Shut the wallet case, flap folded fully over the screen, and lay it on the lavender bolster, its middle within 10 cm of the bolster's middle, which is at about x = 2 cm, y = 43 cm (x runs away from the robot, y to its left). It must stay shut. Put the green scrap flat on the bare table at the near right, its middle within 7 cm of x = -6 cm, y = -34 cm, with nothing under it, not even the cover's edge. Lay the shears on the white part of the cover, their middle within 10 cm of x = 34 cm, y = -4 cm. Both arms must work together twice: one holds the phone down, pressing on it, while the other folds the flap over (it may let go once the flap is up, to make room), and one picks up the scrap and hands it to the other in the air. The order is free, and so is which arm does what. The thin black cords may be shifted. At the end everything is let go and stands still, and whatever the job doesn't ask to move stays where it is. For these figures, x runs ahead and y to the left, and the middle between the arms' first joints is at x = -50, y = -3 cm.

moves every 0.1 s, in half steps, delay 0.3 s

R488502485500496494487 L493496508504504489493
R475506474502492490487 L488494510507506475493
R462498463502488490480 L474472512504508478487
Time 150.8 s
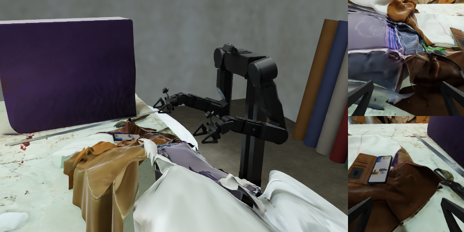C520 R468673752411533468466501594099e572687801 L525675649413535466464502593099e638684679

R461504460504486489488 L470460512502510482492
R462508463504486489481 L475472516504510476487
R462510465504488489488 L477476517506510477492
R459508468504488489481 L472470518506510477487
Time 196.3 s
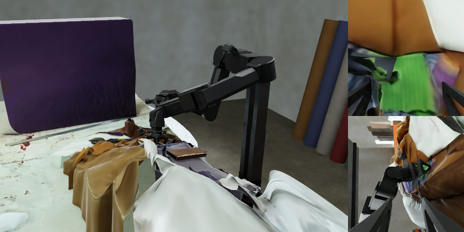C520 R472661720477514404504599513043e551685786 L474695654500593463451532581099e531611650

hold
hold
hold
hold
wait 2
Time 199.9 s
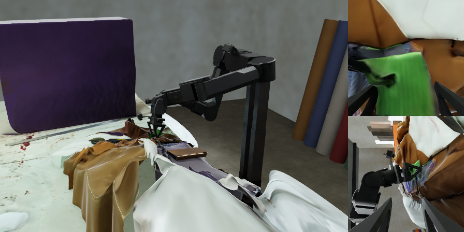C520 R472661720477514404504599513043e551685786 L472679669487597477474519595080e533600645

L505464568524548515500
L505464563524546515500
L506466564522546515500
L504470559522546515500
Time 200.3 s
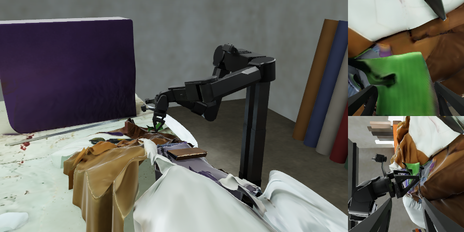C520 R472661720477514404504599513043e551685786 L472673683475597501508501600080e538599637

L505474551523546513500
L500480528514524509500
L496488511505502504500
L498494510
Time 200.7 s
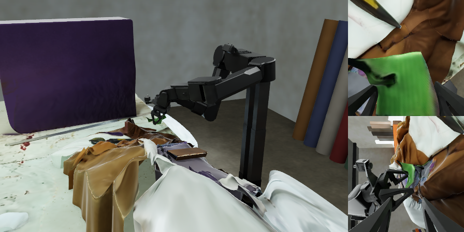C520 R472661720477514404504599513043e551685786 L474667696471592526542488590080e541599633

L500496513
L500496511
L500496511
L500496511
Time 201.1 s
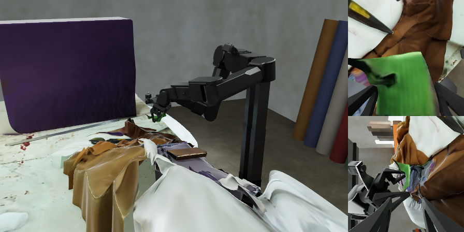C520 R472661720477514404504599513043e551685786 L473666696469591527543488590080e542599632

L500496511
L501500509
L504500508
L502500507
L502498507
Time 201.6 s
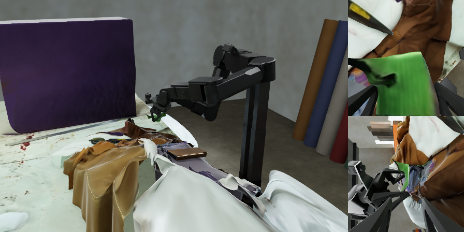C520 R472661720477514404504599513043e551685786 L473666696469591527542487590080e542599632

L501500504
hold
hold
hold
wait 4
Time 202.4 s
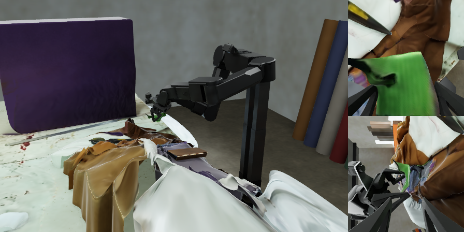C520 R472661720477514404504599513043e551685786 L473666697469591528543487589080e542599632

R495506479
R490514458
R489518443499496497492
R490510435495494496492e476492478
R489500436496496499492e473492480
R493502442
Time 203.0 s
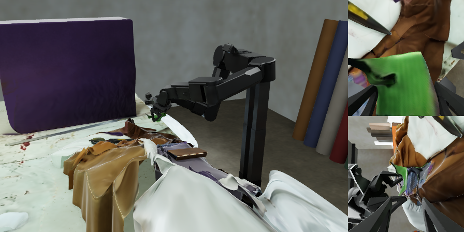C520 R471665717477515404504599514040e550685786 L473666697469591528543487589080e542599632

R490500452498498499493
R494498451498498499495
R499494457e482494491
R500492466e481494499
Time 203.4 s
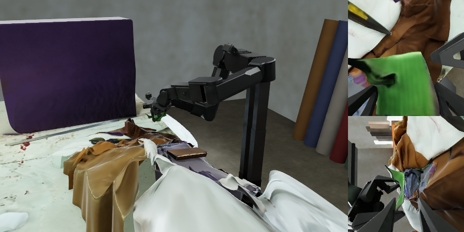C520 R468666709477515404504599514030e547684783 L473666697469591528543487589080e542599632

R501494479
R493494495
R493494495
R496492494
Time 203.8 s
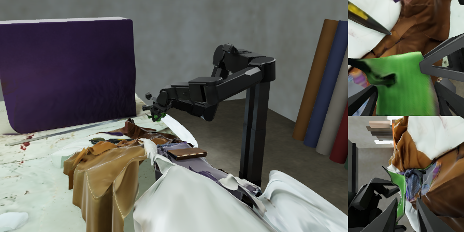C520 R469666704478514403505599513027e546683782 L473666697469591528543487589080e542599632

R496492494
R496492494
R498494495
R499498496
hold
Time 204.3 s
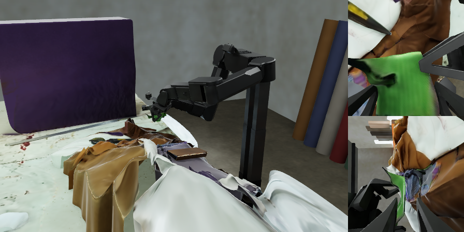C520 R468666703478514403504599513027e545683782 L473666697469591528543487589080e542599632

R500500500498500499472
R500498500498500499472
R498500499500500500486
hold
